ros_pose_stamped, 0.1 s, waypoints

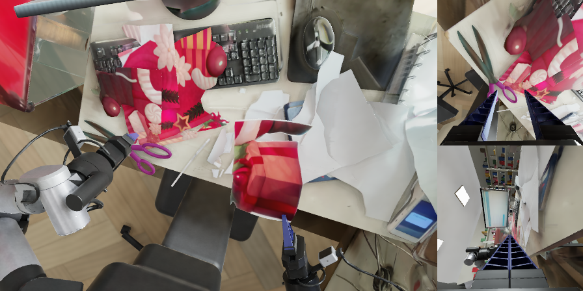R 193 -203 88, 86 50 -5, -1 -8 -100, 2. L 233 227 72, 8 -5 -100, 91 -39 10, 61. Camera 673 0 950, -38 1 -92, 31 -94 -14
right_pose: {position: {x: 0.1925, y: -0.2033, z: 0.0879}, orientation: {x: -0.641, y: 0.340, z: -0.362, w: 0.585}}
right_gripper: {position: 0.0020}
left_pose: {position: {x: 0.2325, y: 0.2270, z: 0.0723}, orientation: {x: 0.834, y: 0.549, z: 0.020, w: 0.044}}
left_gripper: {position: 0.0614}

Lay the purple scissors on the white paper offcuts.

right_pose: {position: {x: 0.1933, y: -0.2040, z: 0.0889}, orientation: {x: -0.643, y: 0.341, z: -0.362, w: 0.582}}
right_gripper: {position: 0.0000}
left_pose: {position: {x: 0.2151, y: 0.2265, z: 0.0680}, orientation: {x: 0.805, y: 0.592, z: -0.005, w: 0.028}}
left_gripper: {position: 0.0606}
